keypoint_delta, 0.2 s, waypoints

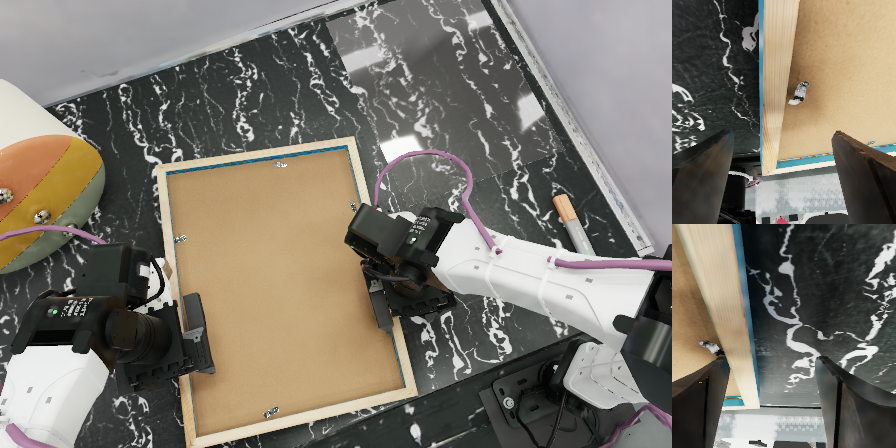R 108 736 73, -2 99 -12, 96 5 27, 63. L -216 683 -6, 9 100 -2, 95 -7 30, 72. Camera 757, 0 96 29, 100 0 0

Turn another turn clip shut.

R494504506498499510482502507 L500500500504500502496501499
